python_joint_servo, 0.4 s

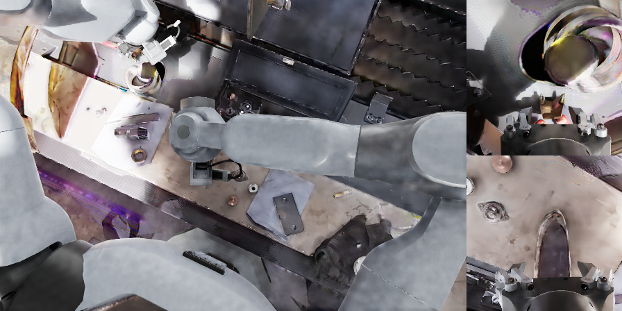R joints -137 -86 102 108 -13 9 -65, 348 142 24, 21 17 -96, -45 89 6, 85. L joints 116 63 -32 -87 -27 10 34, 545 478 -4, 20 44 -88, -91 42 1, 60. Camera 144 -30 773, 27 12 -96, 40 -91 0
right.servo_j([-2.392, -1.502, 1.778, 1.878, -0.221, 0.162, -1.139])
right.gripper.move(0.085)
left.servo_j([2.018, 1.106, -0.567, -1.518, -0.465, 0.171, 0.602])
left.gripper.move(0.060)

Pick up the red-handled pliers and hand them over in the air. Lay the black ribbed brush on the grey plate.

right.servo_j([-2.447, -1.492, 1.800, 1.869, -0.266, 0.179, -1.168])
right.gripper.move(0.045)
left.servo_j([2.021, 1.104, -0.567, -1.515, -0.462, 0.167, 0.600])
left.gripper.move(0.021)
